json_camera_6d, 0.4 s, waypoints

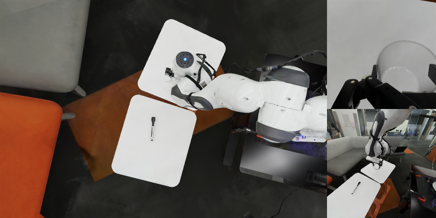R 78 -155 1391, 0 9 100, -97 -22 2, 81. Camera 1453, 0 -10 -100
{"arm": {"position": [0.078, -0.155, 1.391], "rotation": [-0.224, 0.970, -0.093, -0.975, -0.223, 0.018], "gripper": 0.081}}

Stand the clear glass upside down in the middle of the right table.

{"arm": {"position": [0.087, -0.184, 1.410], "rotation": [-0.211, 0.926, 0.314, -0.973, -0.229, 0.021], "gripper": 0.040}}
